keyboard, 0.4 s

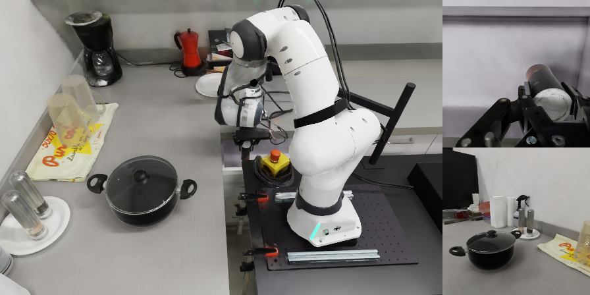R 113 975 996, 0 100 -2, -100 0 -4, 41. Camera 929, 0 70 72, 100 0 0

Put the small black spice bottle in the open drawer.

> f29 x40
